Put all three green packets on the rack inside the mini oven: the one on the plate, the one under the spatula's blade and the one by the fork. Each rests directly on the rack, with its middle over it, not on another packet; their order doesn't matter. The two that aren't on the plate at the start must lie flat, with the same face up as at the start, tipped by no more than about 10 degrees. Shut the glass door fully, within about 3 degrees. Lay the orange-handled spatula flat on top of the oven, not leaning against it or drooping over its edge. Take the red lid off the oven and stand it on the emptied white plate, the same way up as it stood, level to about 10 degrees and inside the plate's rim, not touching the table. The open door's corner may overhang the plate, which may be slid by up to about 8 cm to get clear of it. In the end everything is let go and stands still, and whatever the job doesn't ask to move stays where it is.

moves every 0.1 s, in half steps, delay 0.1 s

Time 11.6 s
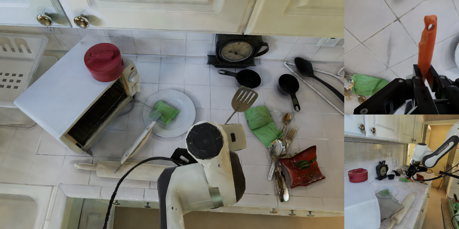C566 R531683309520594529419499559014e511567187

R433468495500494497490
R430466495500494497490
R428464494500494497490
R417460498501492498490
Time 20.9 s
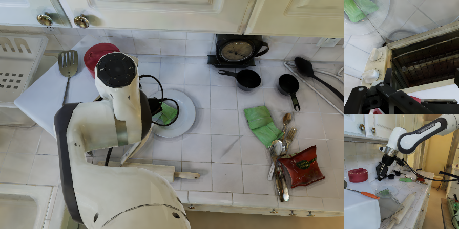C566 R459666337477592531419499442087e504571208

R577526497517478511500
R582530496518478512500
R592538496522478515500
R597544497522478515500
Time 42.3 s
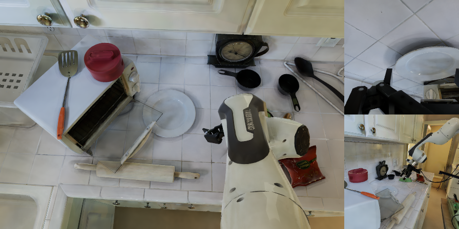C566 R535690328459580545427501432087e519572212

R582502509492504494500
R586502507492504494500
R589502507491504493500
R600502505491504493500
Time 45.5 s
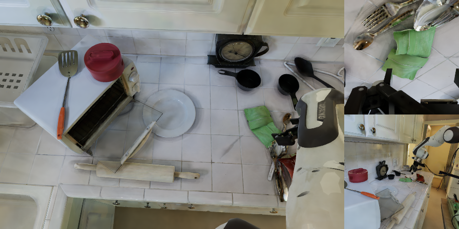C566 R595693322476591534420501441087e533583225

hold
hold
hold
hold
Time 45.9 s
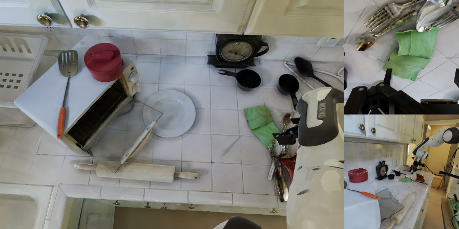C566 R595693323476591534420501441087e534583226

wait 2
R494528501500496500500
R492558504
R492570504500494500500
R493584509501494498500
R495582516504496498500
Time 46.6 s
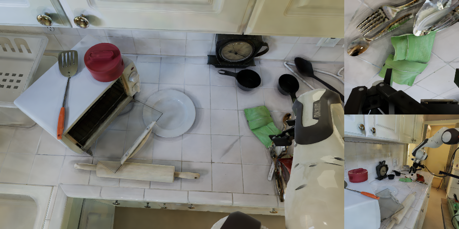C566 R593699322474591531421498439087e535585228

R498572522507496498500
R500560523507498498500
R503548522508498496500
R505536522508500496500
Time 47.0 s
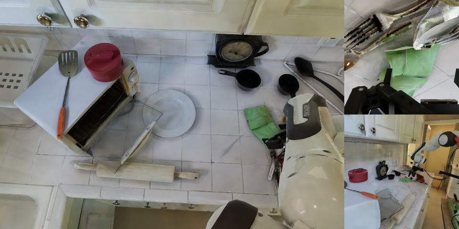C566 R591710323472591530422497438087e536589233

R507530521508500496500
R506526518508500496500
R506524518508500496500
R508518516507500495500
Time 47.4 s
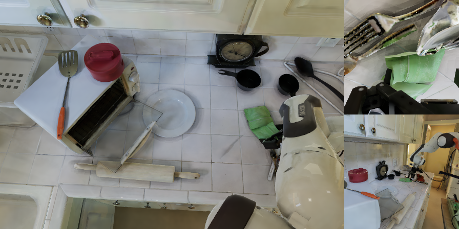C566 R590714324472591530422497438087e537591235

R508518516507500495500
R508520516507500495500
R507518513508502496500
R507516513508502496500
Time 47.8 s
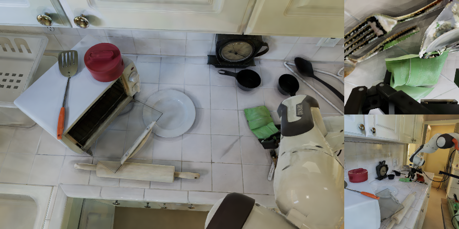C566 R590716325473591530422497437087e537592235

R508512512508500496500
R508508509507500495500
R510504510507500495500
R510504510507500495500
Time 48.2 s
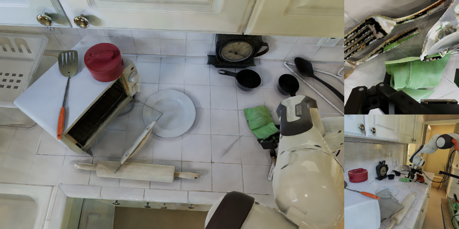C566 R590717326473591530422498438087e537593236

R507504508
R502506504
R499504502
hold
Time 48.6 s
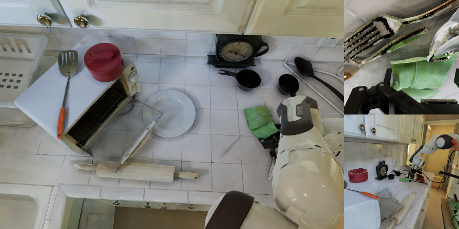C566 R591717327474591533422501438087e537593236

hold
hold
R498498499499500502461
R498498499499500502461
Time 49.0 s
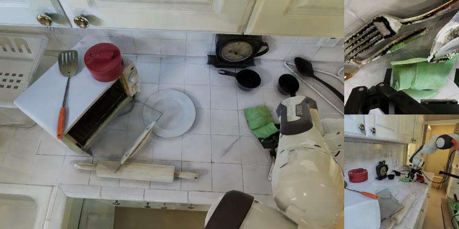C566 R591718327474591533422501437083e537593237

R500498497499500502464
R500498497499500502474
R500500497499500502484
R498500496499500502486
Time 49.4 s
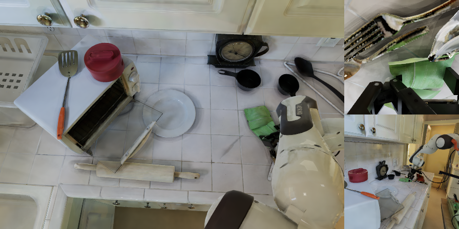C566 R591717327475591533422501437061e537593237

R498500496499500502486
R498500496499500502486
hold
hold
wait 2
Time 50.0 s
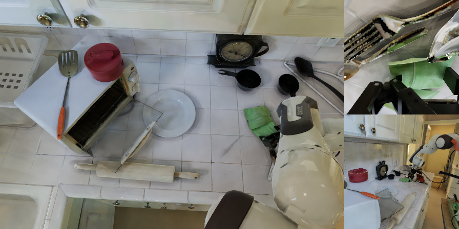C566 R591717327474591533422500437061e537593236

R492466504503500502490
R487434507508502506490
R471394505513498510490
R456360501517496514490
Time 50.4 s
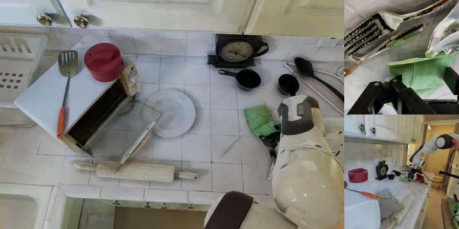C566 R590713327472590534422500437061e536591234

R433344495520492516490
R415340489522488517490
R428386484516490512490
R451432484511494506490
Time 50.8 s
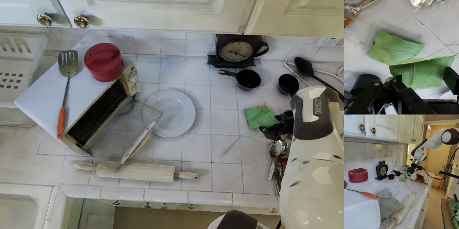C566 R583694329464585540425499434061e534584228

R472472483506498502490
R484496488
R489502491
R494498495
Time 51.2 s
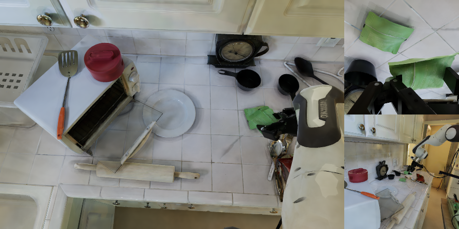C566 R579689327462583541426499433061e532581223

R496494499
R500490500
R502492501
R503494500
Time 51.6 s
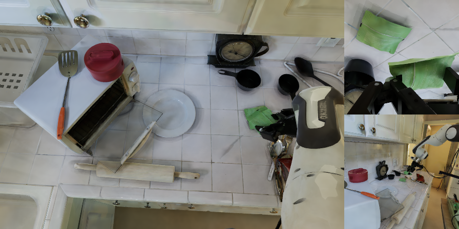C566 R578689327461582541426499432061e531580223

hold
R504502498
R503504500
R503504500
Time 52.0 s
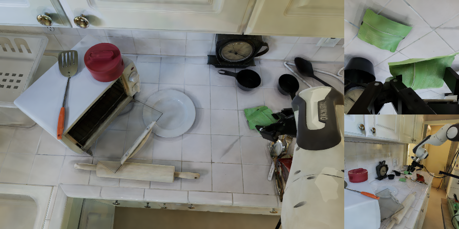C566 R578688327462582542426500433061e531580222

hold
hold
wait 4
R472498503503496502490
R442494505506494505490
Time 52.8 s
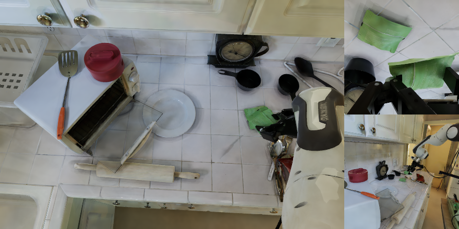C566 R578688327462582542426500433061e531580221

R415492504507492508490
R427492499505494507490
R423488495505494504490
R417486493506494505490
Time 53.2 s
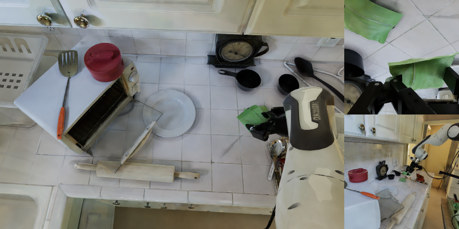C566 R568688328457579543428500430061e529579221

R405484494506492505490
R425486492505494504490
R422486492505494504490
R418486491506494505490
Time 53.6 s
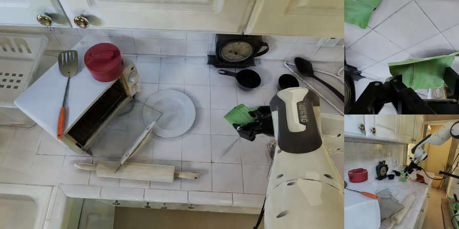C566 R555687329453577544431500427061e526576218

R407488492506494505490
R425490492505494504490
R423490490505494504490
R418488491505494504490
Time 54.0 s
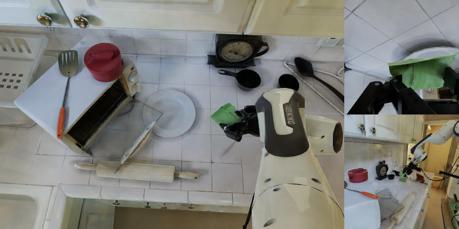C566 R545686329450574544434500425061e524575215

R408488491505492504490
R428490491503494502490
R423488490503494502490
R421488491505494504490
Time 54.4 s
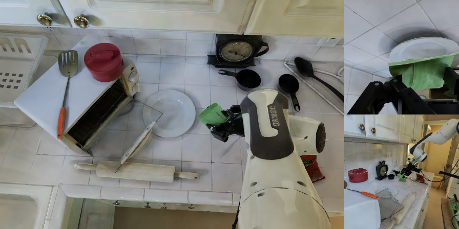C566 R533685329446572544436499423061e521573213

R409488492506492505490
R428490491503494502490
R425492492503494502490
R421490491503494502490
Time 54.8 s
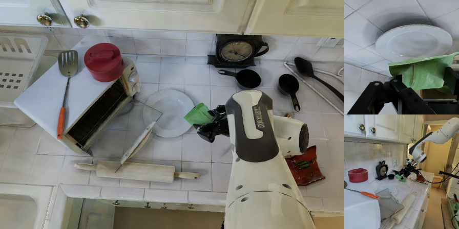C566 R520685328443570543439500420061e518572211

R408490491505492504490
R428490491503494502490
R426490490503494502490
R422490489503492502490
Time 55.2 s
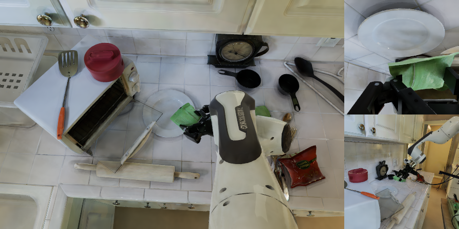C566 R510684328440568542442500418061e516572210

R411490490503492502490
R429492493503494502490
R425492492503494502490
R422492489503492502490
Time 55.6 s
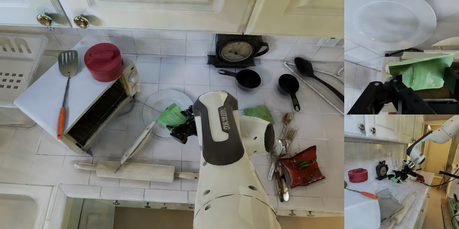C566 R498684327437566541445500416061e514571209

R410492488503490502490
R429492490502492501490
R425492492502494501490
R422490492503494502490
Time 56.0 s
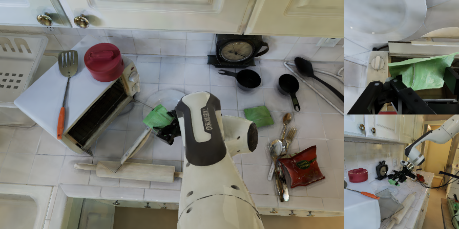C566 R486684326434565538449500414061e512571209

R411490490503492502490
R431492491502492501490
R426492490502492501490
R422492492503492502490
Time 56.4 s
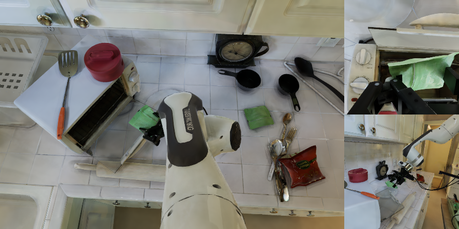C566 R475683325432564537452500412061e510571209

R409492492503492502490
R428494494502494501490
R425496494502494501490
R421496496500492503490
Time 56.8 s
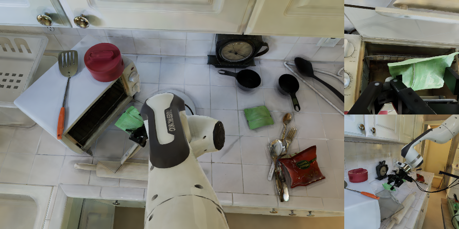C566 R463683324430563534456500410061e508571209

R410496498502492504490
R429498503500492503490
R424502509502494501490
R419506515500494503490
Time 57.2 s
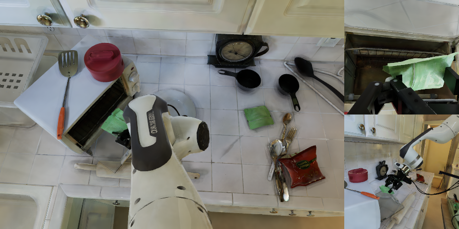C566 R453682321428562532459500409061e506571209

R407510518502494504490
R399520527502494504490
R399530535
R407534541
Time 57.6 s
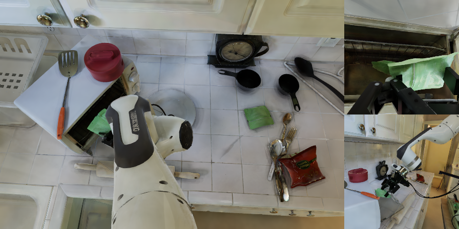C566 R441683322426560531462500408061e503572212

R413538546
R420538546
R428536545
R441530542
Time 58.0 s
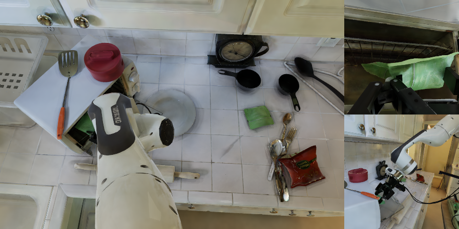C566 R428688325426560530462500407061e500576220

R450526537
R458522533
R464518530
R466514527
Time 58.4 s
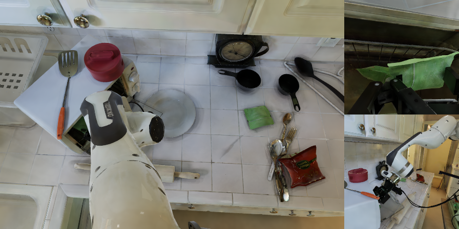C566 R423692328426560530462500407061e498579225

R469514524
R470512522
R470512522
R471512520
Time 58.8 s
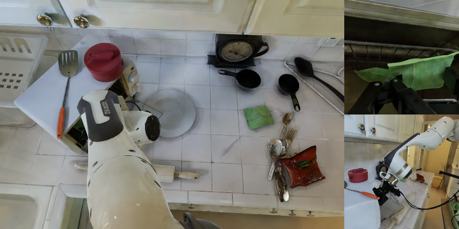C566 R421693329426560530462500407061e497581227

R475510519
R480508515
R484506513
R487504513
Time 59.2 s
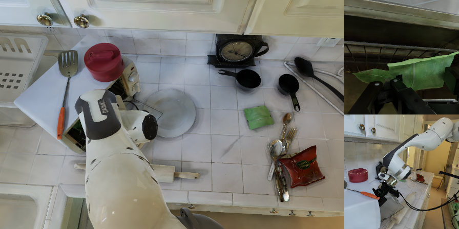C566 R419694330426560530462500407061e496582229

R487502513500498500526
R487502513500498500526
R489504511500498500526
R494506508500498500516
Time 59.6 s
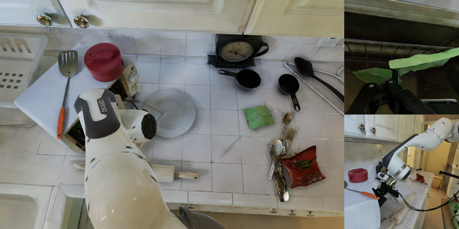C566 R417693331425559530463500407080e496583229

R499506504498500499507
R502504501
hold
hold
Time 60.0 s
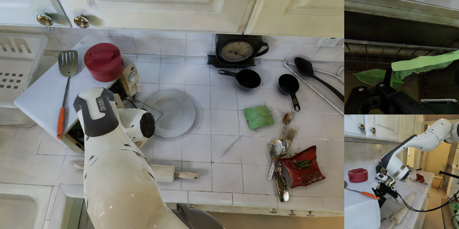C566 R417695332426560530463500407087e495583230

R502498497
R501498496
R501498496
R501498496
R501496496
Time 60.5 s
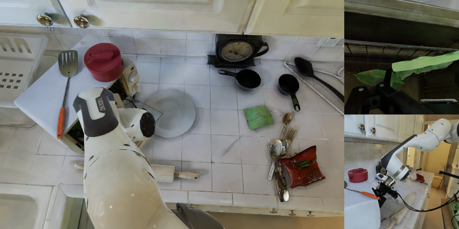C566 R417695332426560530463500407087e495583230

R502496497
R501496498
R501496498
R501496498
